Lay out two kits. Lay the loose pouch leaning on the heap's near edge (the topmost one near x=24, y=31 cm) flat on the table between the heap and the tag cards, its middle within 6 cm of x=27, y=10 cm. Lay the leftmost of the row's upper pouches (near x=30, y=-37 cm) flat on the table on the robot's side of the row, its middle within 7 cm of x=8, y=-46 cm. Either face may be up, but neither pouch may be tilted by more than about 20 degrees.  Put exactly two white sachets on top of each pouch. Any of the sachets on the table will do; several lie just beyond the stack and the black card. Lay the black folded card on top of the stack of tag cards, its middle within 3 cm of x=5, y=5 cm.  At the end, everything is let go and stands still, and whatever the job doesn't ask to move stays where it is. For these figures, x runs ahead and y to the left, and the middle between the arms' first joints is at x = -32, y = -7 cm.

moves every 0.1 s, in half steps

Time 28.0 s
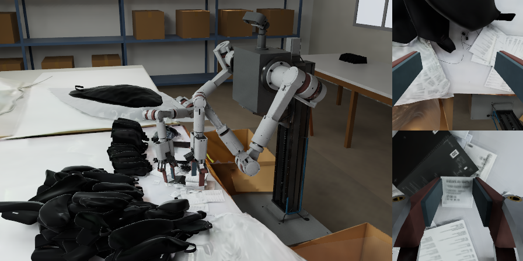C520 R471721674513599494421507439035e496658757 L505681591497600500466499594078e557669605

R497498501500502500484
R499500502500500500485
R500500500500500500485
R497486501500500500485
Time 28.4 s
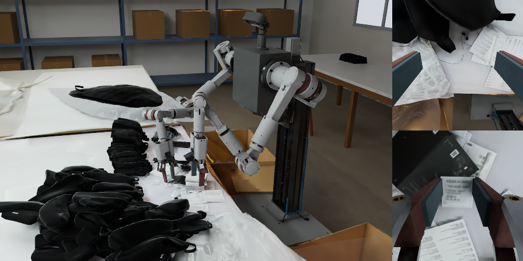C520 R471721675513599494420507440035e495658757 L505681591497600500466499594078e557669605

R495472502
R493450502
R490432503
R489428502
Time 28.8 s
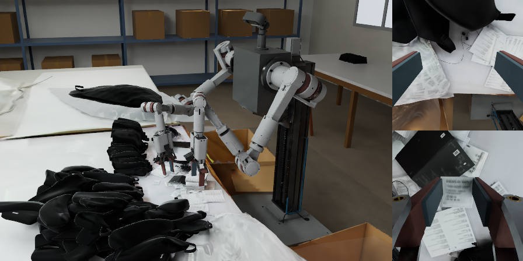C520 R470710676513599494421507439035e493655756 L505681591497600500466499594078e557669605

R489430502
R492460499
R496490499
hold
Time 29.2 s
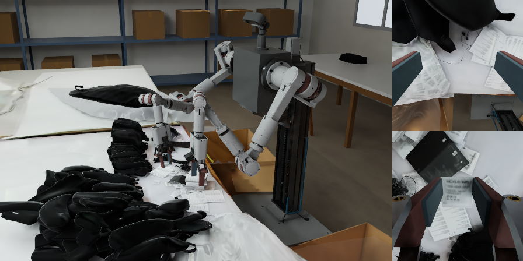C520 R468702676513599494421507439035e490652756 L505681591497600500466499594078e557669605

hold
R497500509500504500490e498504506
R484500537501516498490e490516528
R466500575503528497490e481530557
R454502613503538497490e478544583
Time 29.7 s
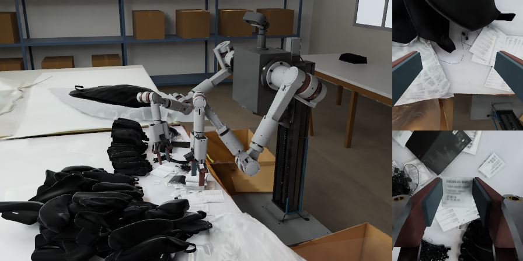C520 R463702687513599493412508453035e488657765 L505681591497600500466499594078e557669605

R450502646505548498490e481554610
R453504673508554501490e485556627
R463506693511556504490e492554642
R476504704512556507490e501546647
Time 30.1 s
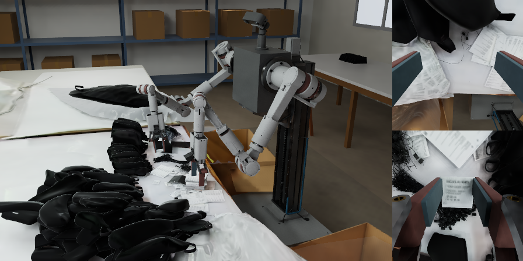C520 R455702725510599495401509493035e485668791 L505681591497600500466499594078e557669605

R489500703516552508490e511538643
R503498687516546508490e516526630
R512496658515538510490e518518613
R513496622514528509490e517508587
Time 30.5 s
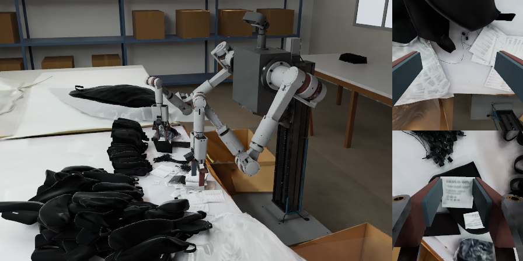C520 R456701762503600505403502526035e488673816 L505681591497600500466499594078e557669605

R508496571507516505490e511504551
R503498527502506501490e504502518
R502500505
hold
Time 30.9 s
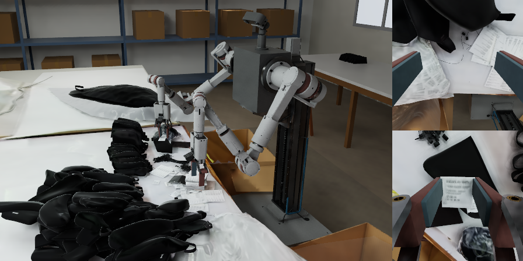C520 R457701768503600506405501530035e489674821 L505681591497600500466499594078e557669605

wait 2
R498510495
R495522490
R496524488
R498524489
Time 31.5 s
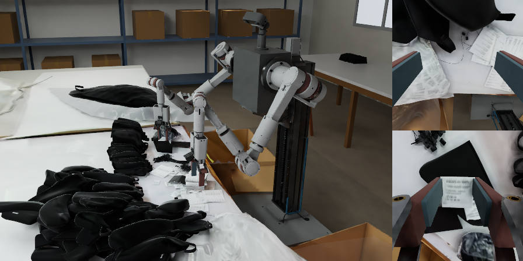C520 R456704766502600506405500531035e490674822 L505681591497600500466499594078e557669605

R499518491
R501514496
R500514500
R500512500502500501514
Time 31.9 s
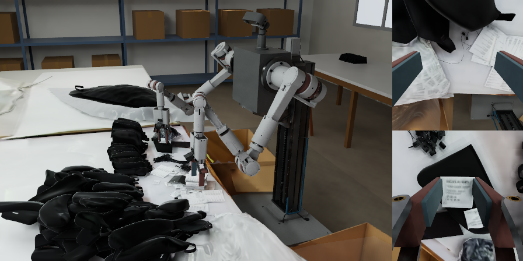C520 R456708765502600506405500531035e492675822 L505681591497600500466499594078e557669605

R502508501502500501508
R502506501500500500511
R500504500500500500505
R500488500500500500506
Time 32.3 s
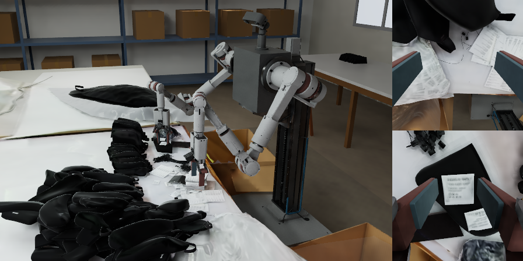C520 R456709765502600507405500531047e491675821 L505681591497600500466499594078e557669605

R500472500
R498442499500498500460
R498416499500498500460
R497448497497500501463
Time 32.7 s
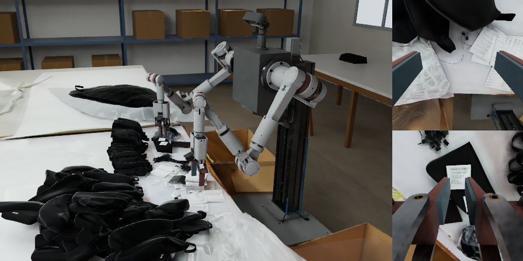C520 R457698766503600508405500530018e487672818 L505681591497600500466499594078e557669605

R497486497497500501483
hold
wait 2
L497502501504500501500e501502503
L489506507510498508500e505506510
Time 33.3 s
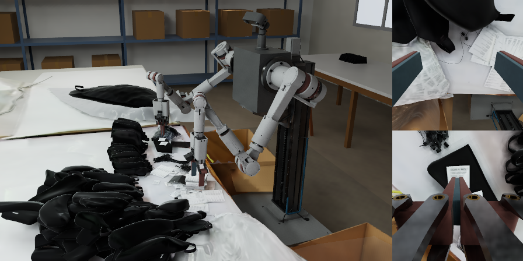C520 R456696765502600506405500530000e486671818 L504681591496600502466497594078e557670606

L481512512518496515500e509514522
L474518514526496522500e512520532
L469520514530492528500e514524542
L469520510533486531500e518526549
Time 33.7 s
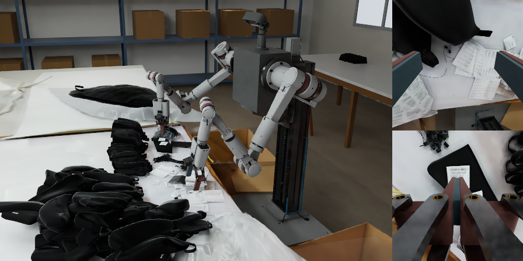C520 R456696765502600506405500530000e486671818 L498685593477595520464473589078e560674612

L470518502534482536500e519526554
L475518493531480537500e519524558
L486518480529474536500e521522559
L493516472526472533500e521520559
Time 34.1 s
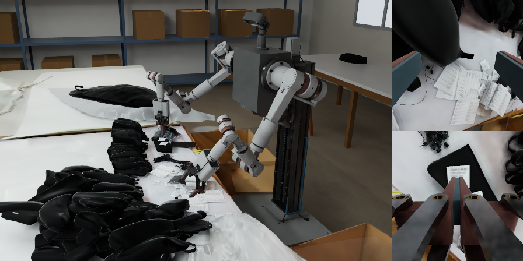C520 R456696765502600506405500530000e486671818 L493688591451581533463447576078e564678623

L502518467521472529500e519516554
L509518463516472525500e517512551
L517518466512474519500e515510546
L517516470510478514500e511506534
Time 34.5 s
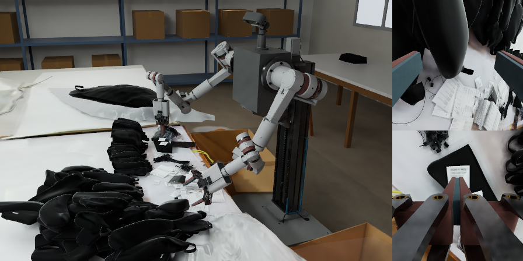C520 R456696765502600506405500530000e486671818 L494691583429564529461430560078e567681634

L513510483505488508500e507504522
L507504494e504502508
hold
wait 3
L493510502500500500489
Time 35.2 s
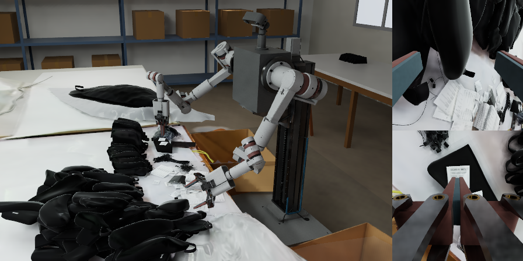C520 R456696765502600506405500530000e486671818 L496692581426562527461428557078e568681636

L487520501500500500489
L484524503500500500492
L484524503
L492512504e518508498
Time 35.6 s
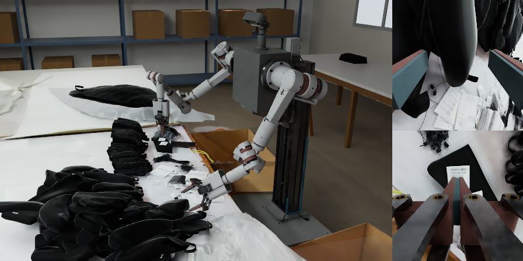C520 R456696765502600506405500530000e486671818 L492697582426561527461428557068e569682638

L490510503e518510496
L486518503
L487514506
L486512508500500500492
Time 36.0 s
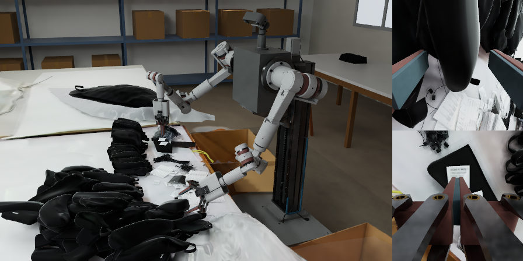C520 R456696765502600506405500530000e486671818 L489699583426561527461428558067e571683638

L483512506500500500492e515506499
L492504505500500500478e520510492
L503500503500502500482
L504496500500500500470
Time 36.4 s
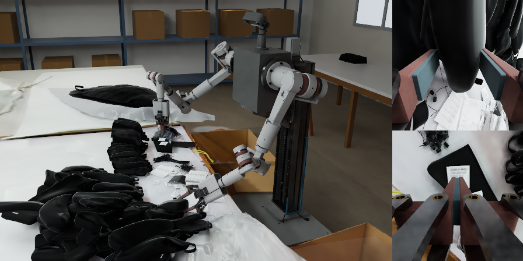C520 R456696765502600506405500530000e486671818 L489701583426562527460428558042e574685637

L503494499500500500480
L503498499500500500487
L501500498500500500488e511504493
L502492501500500500488e512506492
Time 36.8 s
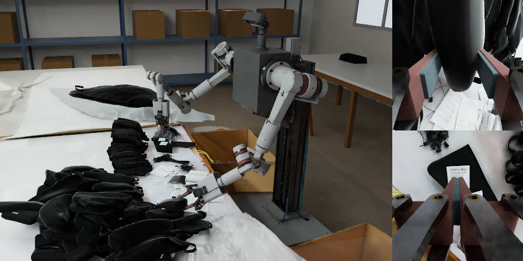C520 R456696765502600506405500530000e486671818 L488700584426561528462428557038e574684637

L503482503
L502452507
L498424512
L484410520
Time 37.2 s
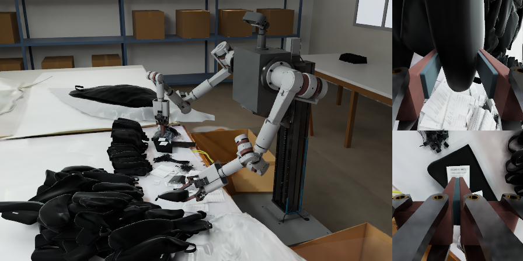C520 R456696765502600506405500530000e486671818 L489689586427562528461428557038e572683636

L474404524e460480481
L482444515e480490484
L495486502
hold
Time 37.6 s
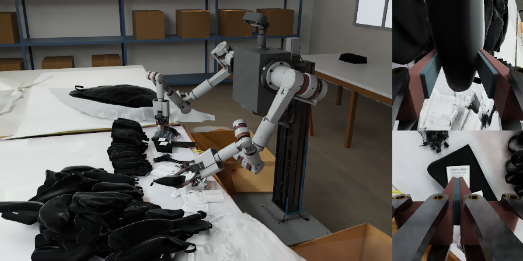C520 R456696765502600506405500530000e486671818 L485678589425561528462427557038e567681634

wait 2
L497506503503498499490e503502503
L489518517508494495490e510506514
L481534535512488490490e520512527
L472546552517484487490e529516538
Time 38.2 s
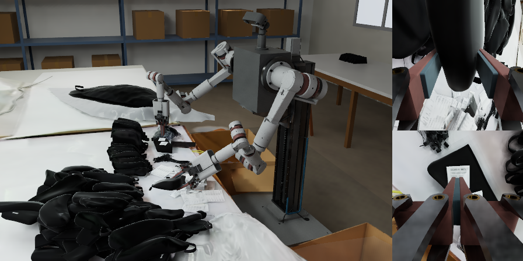C520 R456696765502600506405500530000e486671818 L482683593427563526454426549038e570683637

L470554570523482485490e534516547
L467556584523478483490e537516554
L465554594525478484490e541514558
L467546601526478488490e541512558
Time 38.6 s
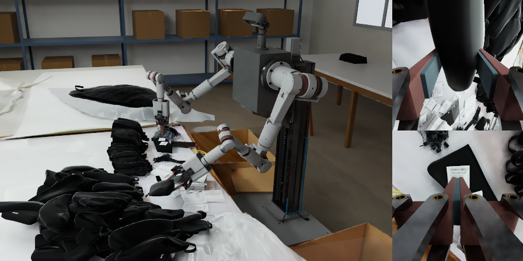C520 R456696765502600506405500530000e486671818 L475694611430566526439425525038e577686648

L470538598525478490490e541510558
L477530596522482491490e536506552
L482520583519484494490e532504546
L485512563514488497490e524502534
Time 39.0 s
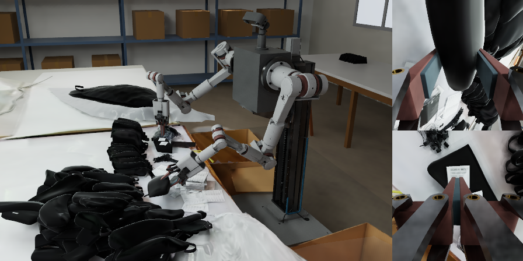C520 R456696765502600506405500530000e486671818 L469700629429566526432426503038e585687658

L492508538507494498490e514500520
L499502515e505500508
hold
hold
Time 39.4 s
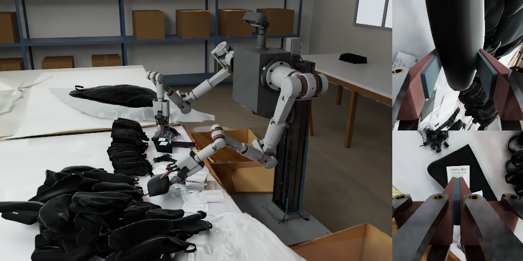C520 R456696765502600506405500530000e486671818 L469700632429566526432427501038e587687660

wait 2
L501512498
L501524496
L501528496e537520452
L501528496e544524438
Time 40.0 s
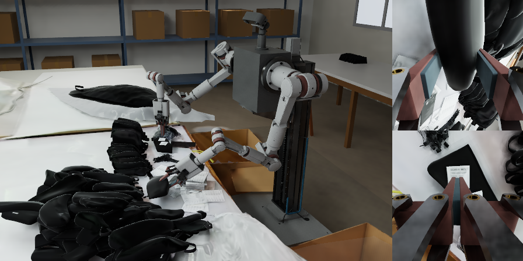C520 R456696765502600506405500530000e486671818 L468704631429565526433426500038e591689656

L507528494
L504526495
L501528496e535512451
L503530497e543514437
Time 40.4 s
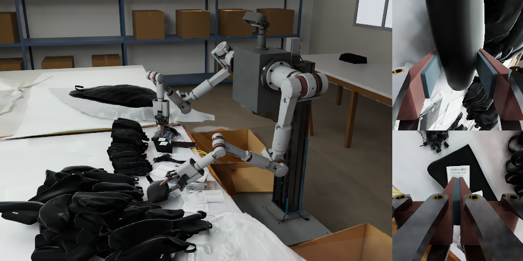C520 R456696765502600506405500530000e486671818 L469709630429565526433426500038e597692648

L506520496
L503514497
L500516500e521504467
L496514500500500500515e518504458
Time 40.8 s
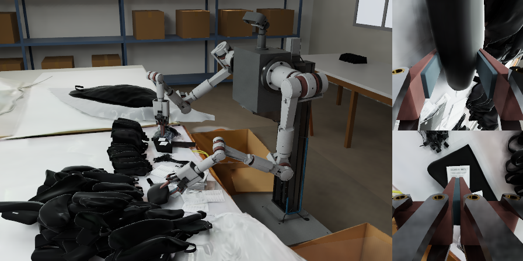C520 R456696765502600506405500530000e486671818 L468712632428564527433426500038e601693643

L493512502500502500515
L491504501500500500525
L492498499500500500516
L500496496500500500510e507502469
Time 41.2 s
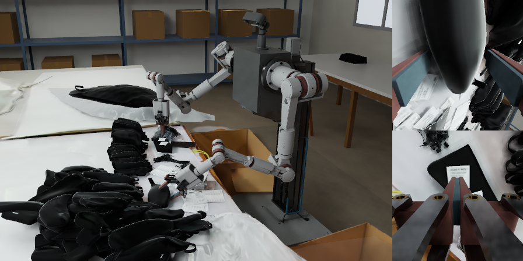C520 R456696765502600506405500530000e486671818 L468715631429565527432427500063e602693639

L509498493e517502466
L521500491496502494500
L526500488496500488500
L520488492492500480500
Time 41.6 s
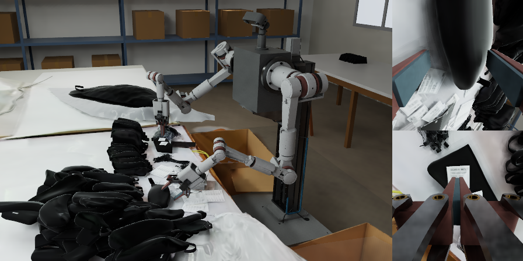C520 R456696765502600506405500530000e486671818 L472715630433569527428430500064e603693635

L515480493488500474500
L503460497487500472493
L496448500488500470493
L491438501488502470487e379456464
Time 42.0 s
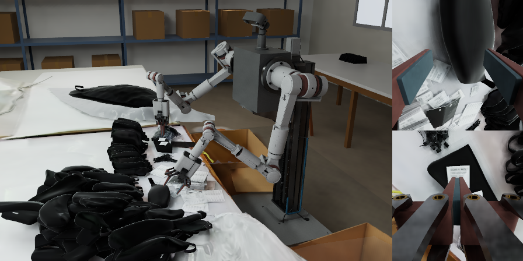C520 R456696765502600506405500530000e486671818 L475707629453587518413452507057e582688629

L488432504487502467491e374444466
L478432502486500469494
L478438507486500469500
L483462505493502485500
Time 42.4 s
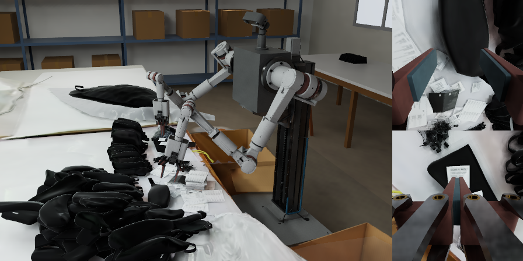C520 R456696765502600506405500530000e486671818 L471695630475596510404474511050e558676625

L489486500e485488488
Le502500490
hold
hold
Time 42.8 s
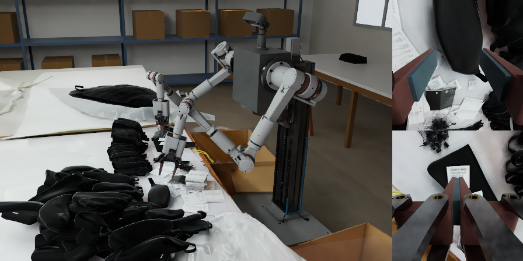C520 R456696765502600506405500530000e486671818 L471693630475596510404474511050e555674624

hold
L501504513496512499500e497496490
L510516542488544493500e491488467
L528538562478576483500e485478443
L551558557475588476500e482470434
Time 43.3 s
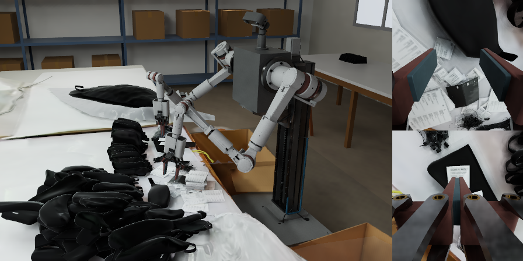C520 R456696765502600506405500530000e486671818 L476700641488599507416485552050e554672617

L563562538478576473500e486472439
L548544514486548480500e491480460
L519516501494518493500e497492484
L503502499
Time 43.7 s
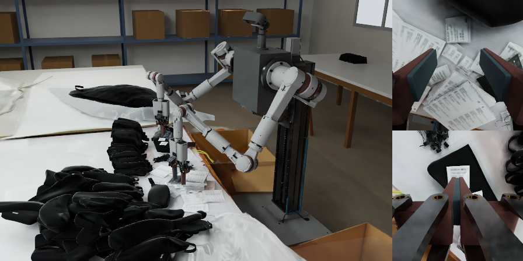C520 R456696765502600506405500530000e486671818 L484708645500600501434499575050e552668610

hold
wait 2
L491528495500498500500e507504498
L477582483500496500500e519512494
L480592480501496498500e520514492
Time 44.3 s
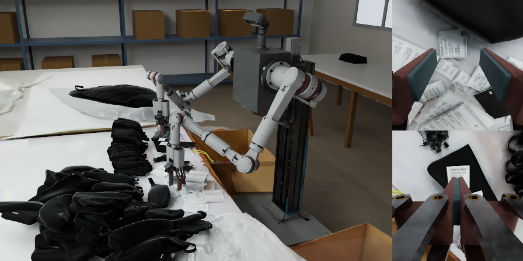C520 R456696765502600506405500530000e486671818 L480717643499600501433499574050e553669609

L496546488e510506497
L501508496
hold
hold
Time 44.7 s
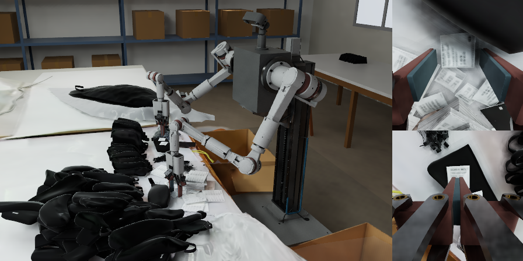C520 R456696765502600506405500530000e486671818 L480722642500600501432500574050e555670609

hold
L500502500500500500494
L500504500499500502494
L501506498
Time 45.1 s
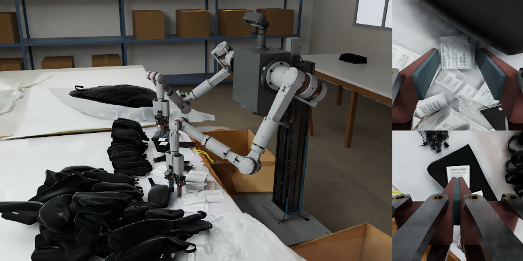C520 R456696765502600506405500530000e486671818 L480722642500600501432499574045e555670608

L501506498
L500504500
L499504502
L500506500
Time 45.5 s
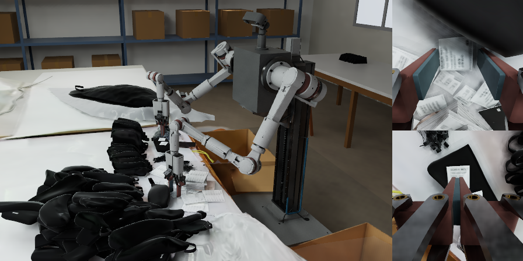C520 R456696765502600506405500530000e486671818 L479722642499600501432499574045e555670608

L500506500
L502506501
L502506501
L500504500
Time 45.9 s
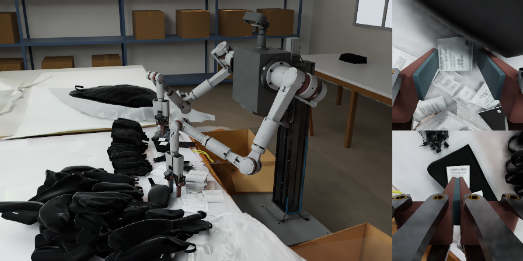C520 R456696765502600506405500530000e486671818 L479722642499600501432498574045e555670608

L500500500
hold
L500500500
L500498500
hold
L500498500500500500489
L500496500500500500489
L502498501500500500477
L499498502500500500483
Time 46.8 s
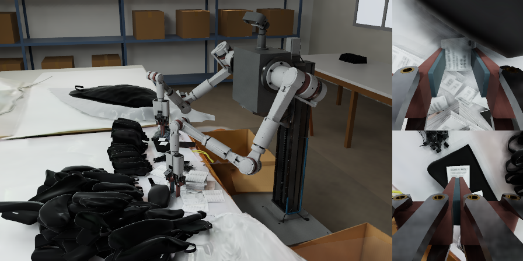C520 R456696765502600506405500530000e486671818 L479722641499600500432499574029e555670608

L500498500500500500490
L500500500500500500491
L500488500500500500491
L500472500500500500491
L498450499
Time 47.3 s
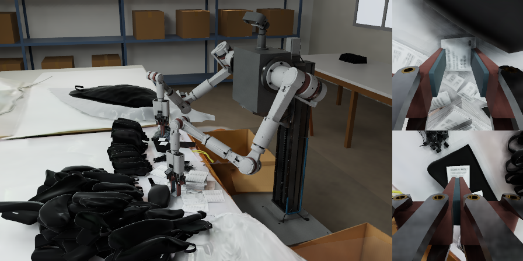C520 R456696765502600506405500530000e486671818 L480719641500600500433500574029e554670608

L497432501
L497428501
L497430501
L496460500
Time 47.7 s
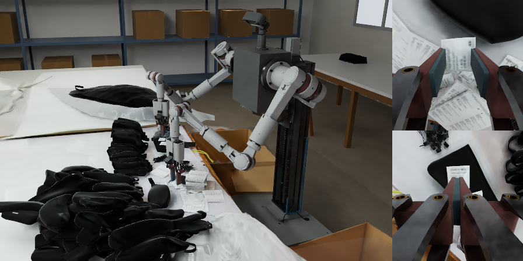C520 R456696765502600506405500530000e486671818 L480705640500600499433500574029e550666608

L496490500
hold
hold
hold
L493502495e497498501
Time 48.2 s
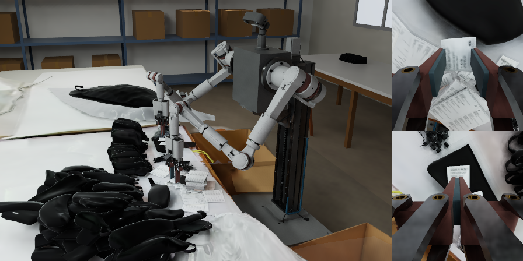C520 R456696765502600506405500530000e486671818 L479703640499600499433500574029e548664608

L477502481500500496490e483486506
L462500465497502490490e466470511
L451498454497504486490e454458515
L452496452500504483490e448450519
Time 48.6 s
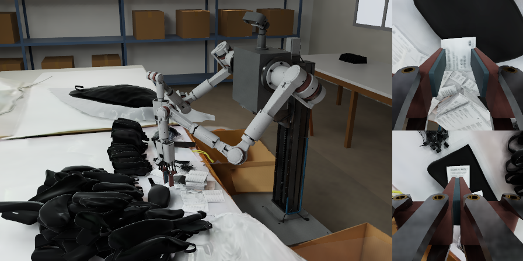C520 R456696765502600506405500530000e486671818 L472705633509600498435507576029e542658611

L460496458503504480490e449446522
L468494465505506481490e451444522
L479494477508508484490e461450520
L488494487507506488490e470460517
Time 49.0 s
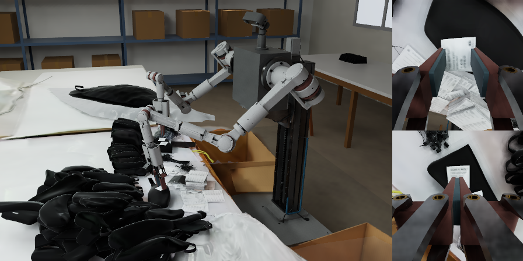C520 R456696765502600506405500530000e486671818 L466704626522598502440512579029e532648615

L494496493503504491490e481474510
Le492490504
hold
hold
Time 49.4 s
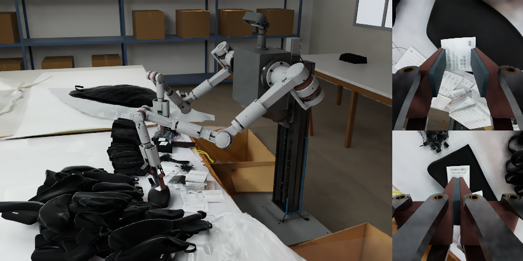C520 R456696765502600506405500530000e486671818 L466704625525597502442513580029e530645616

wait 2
L502512501
L502524501
L502528501
L502526501
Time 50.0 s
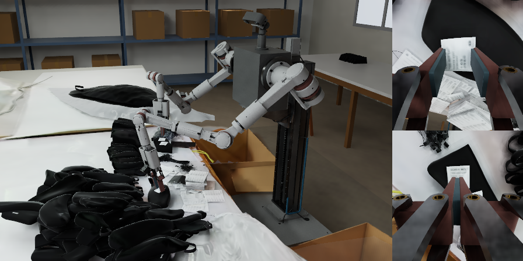C520 R456696765502600506405500530000e486671818 L465707625524597503441512580029e530645616

L502520501
L500516500e506502485
L500510500500500500514e504500482
L501506498499500502508
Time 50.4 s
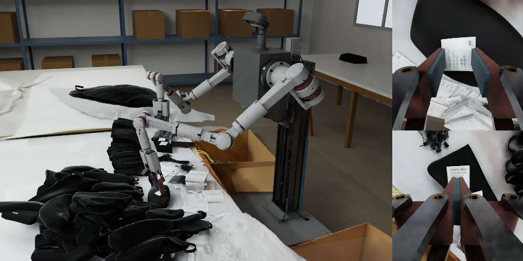C520 R456696765502600506405500530000e486671818 L465711627524597503442511581030e531646616

L501506498500500500511
L500502500500500500505
L500486500500500500506
L502472501
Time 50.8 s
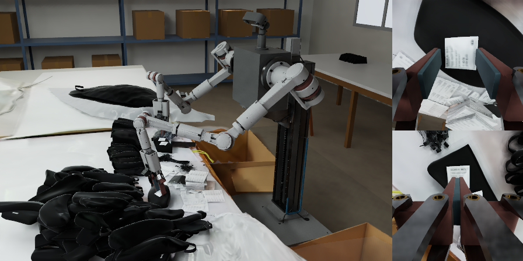C520 R456696765502600506405500530000e486671818 L465710626524597503442512581041e531646615

L500442500500500500508
L498416499500500500507e485468482
L496448499499500502505e491476484
L497486497
